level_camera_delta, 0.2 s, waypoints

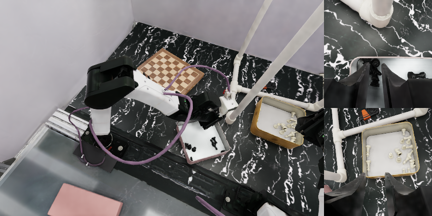R 445 476 223, 38 43 82, 86 16 -49, 30. L 221 663 315, 76 62 21, 28 -1 -96, 18. Camera 712, 1 87 49, 100 -1 0

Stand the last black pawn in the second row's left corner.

R500500500500500500499 L504504501501500499501
